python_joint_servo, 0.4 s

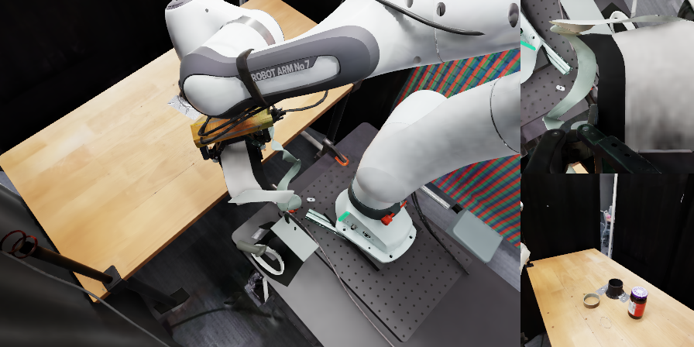R joints 14 -30 23 -149 22 104 50, 215 234 278, -32 1 -95, 43 89 -13, 81. Camera -88 427 913, 36 -29 -89, -64 -77 -1
arm.servo_j([0.239, -0.529, 0.397, -2.603, 0.391, 1.813, 0.874])
arm.gripper.move(0.081)

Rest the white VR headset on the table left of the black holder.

arm.servo_j([0.151, -0.284, 0.402, -2.424, 0.335, 1.868, 1.013])
arm.gripper.move(0.042)
